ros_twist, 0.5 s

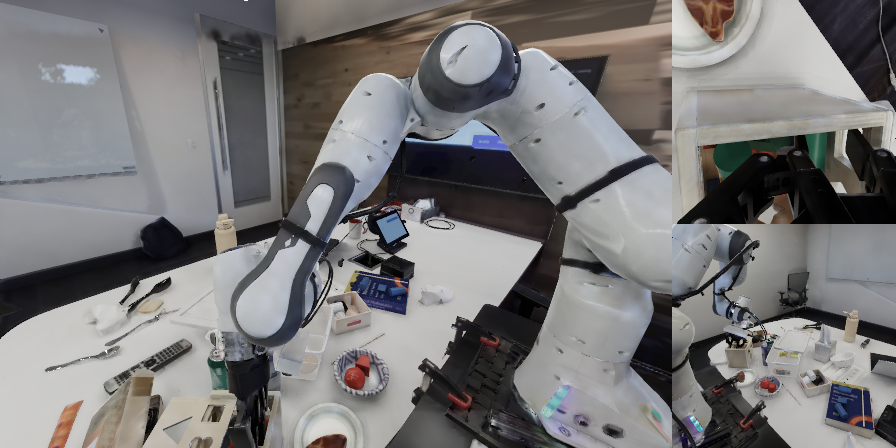R 372 406 130, -32 16 -93, -62 71 34, 35. Camera 78 553 654, 62 -71 -34, -75 -67 3

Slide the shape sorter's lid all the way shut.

twist: {linear: {x: 0.089, y: 0.031, z: 0.095}, angular: {x: -0.24, y: -0.42, z: -0.01}}
gripper: {position: 0.035}
